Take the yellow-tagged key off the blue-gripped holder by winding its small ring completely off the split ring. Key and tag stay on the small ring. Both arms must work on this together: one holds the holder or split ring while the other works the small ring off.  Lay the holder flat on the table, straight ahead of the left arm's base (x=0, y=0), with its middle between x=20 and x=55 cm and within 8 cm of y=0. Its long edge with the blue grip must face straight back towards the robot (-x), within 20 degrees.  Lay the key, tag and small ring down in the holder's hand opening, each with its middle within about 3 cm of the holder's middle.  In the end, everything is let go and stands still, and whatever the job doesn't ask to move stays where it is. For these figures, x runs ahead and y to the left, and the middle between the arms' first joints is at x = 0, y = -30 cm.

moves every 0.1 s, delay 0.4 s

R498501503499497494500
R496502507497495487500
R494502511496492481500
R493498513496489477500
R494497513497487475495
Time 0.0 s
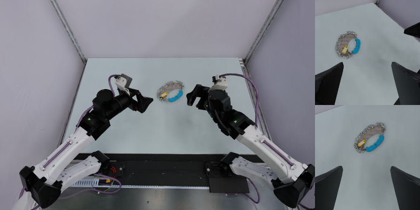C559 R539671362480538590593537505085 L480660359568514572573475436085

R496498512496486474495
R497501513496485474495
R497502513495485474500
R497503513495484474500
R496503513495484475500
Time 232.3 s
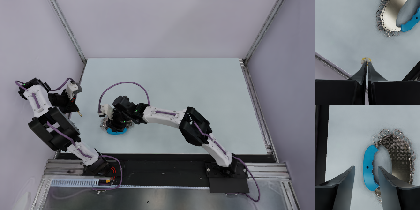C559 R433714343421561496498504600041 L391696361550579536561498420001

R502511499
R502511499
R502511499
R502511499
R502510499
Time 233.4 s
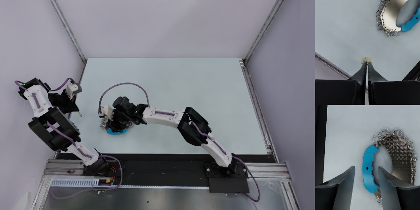C559 R432717343421561496498504600041 L391696361550579536561498420001

R511488502501503500500
R521477503502506500500
R524471504502508500500
R527450510505510503500
R527434514506512506500
R527440513506512506500
R532446513505512505500
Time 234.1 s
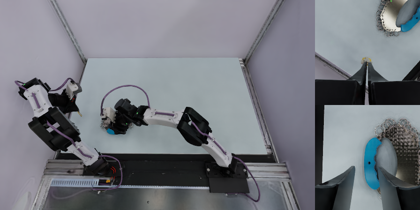C559 R437722341424565496500506600041 L391696361550579536561498420001

R535455512504512503500
R533464510503511502500
R535462510503510503500
R538461508503510504500
R536465506503508504500
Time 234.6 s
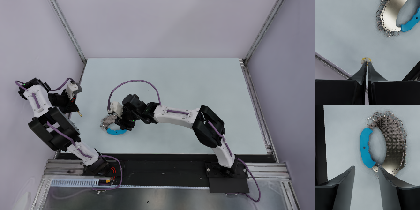C559 R447709344423564506509502600041 L391696361550579536561498420001

R538464507503509504500 L513502502499504501500
R539464508503509505500 L526505505498509502500
R536471507502508504500 L530506506498510503500
R539473508502509503500 L536507504497512504500
R540474509502509503500 L535508502497511505500
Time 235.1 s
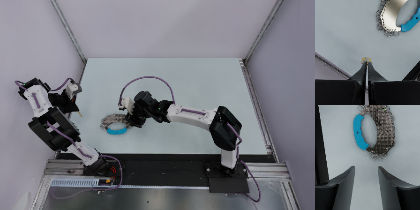C559 R460702346424563514517500598041 L392696361550579536560498420001

R538479506502508502500 L530507501497509505500
R542481507501509502500 L533509500497510505500
R544482507501510502500 L533509499497510506500
R540486505501509501500 L529509498497509505500
R542488505501509501500 L531509496497510506500
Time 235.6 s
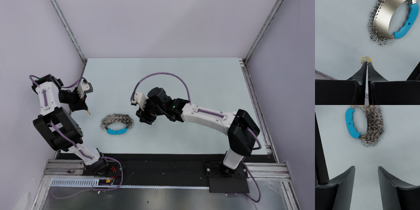C559 R474695348424561521525498597041 L404697364553581526547498412001

R543489505501509501500 L531510495498510506500
R540492504500509500500 L528510494498509506500
R543493505500509500500 L530509493499510506500
R543493503500509501500 L529509492499510507500
R540497501500508500500 L526509492499509506500
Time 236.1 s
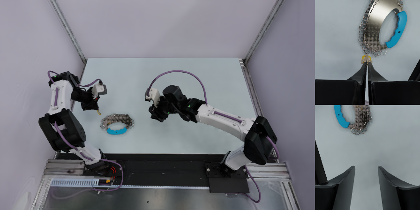C559 R489692351425560529535498594041 L417700364553584516533497406001

R541497499499508500500 L528510490499510506500
R537497498500506500500 L525510490500509506500
R537499498499506500500 L524510490500509506500
R527499497499504500500 L516507493501505505500
R522499496500503500500 L511506495501504505500
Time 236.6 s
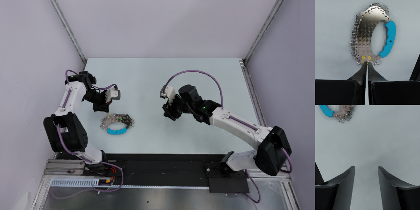C559 R504692354429560538546498589041 L431702361550586505517496402001

R518499494 L508507494501503505500
R519501494500502500500 L509507493501504504500
R518498496 L509507493500503504500
R514497496500502500500 L507505495501502503500
R512498495 L506505496501502503500
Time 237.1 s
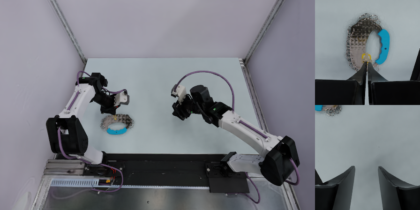C559 R515692355432559543553498585041 L439704358547588500507497400001

R512499495499501500500 L506505496501502503500
R512500495 L505505496500502503500
R512499495500501500500 L505505496500502503500
R509498495 L503505497500501503500
R505498494 L501505497
